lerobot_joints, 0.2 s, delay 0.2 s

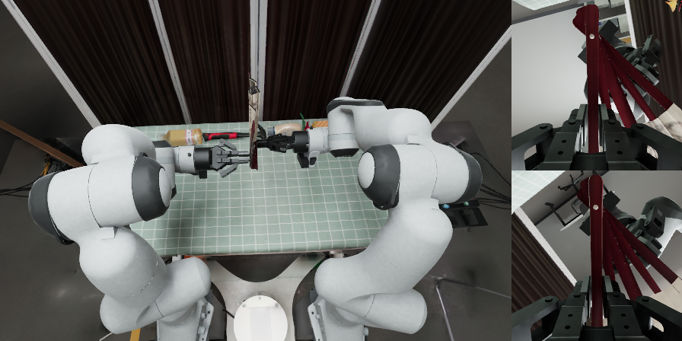R joints -22 19 22 -129 83 94 23, 486 0 264, -6 100 0, -82 -5 57, 11. L joints 23 6 -15 -145 -84 88 -61, 424 56 275, 5 -100 0, 97 5 24, 11. Camera -114 20 1116, 50 0 -86, 0 -100 0
{"right_j1.pos": -21.9, "right_j2.pos": 18.7, "right_j3.pos": 22.3, "right_j4.pos": -129.3, "right_j5.pos": 82.6, "right_j6.pos": 93.7, "right_j7.pos": 23.3, "right_grip.pos": 12, "left_j1.pos": 23.3, "left_j2.pos": 5.7, "left_j3.pos": -14.6, "left_j4.pos": -145.1, "left_j5.pos": -84.2, "left_j6.pos": 88.2, "left_j7.pos": -60.6, "left_grip.pos": 13}

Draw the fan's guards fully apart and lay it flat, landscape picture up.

{"right_j1.pos": -21.5, "right_j2.pos": 20.8, "right_j3.pos": 22.3, "right_j4.pos": -127.7, "right_j5.pos": 82.5, "right_j6.pos": 94.4, "right_j7.pos": 31.8, "right_grip.pos": 0, "left_j1.pos": 23.3, "left_j2.pos": 4.7, "left_j3.pos": -14.5, "left_j4.pos": -146.6, "left_j5.pos": -83.8, "left_j6.pos": 88.1, "left_j7.pos": -52.0, "left_grip.pos": 0}
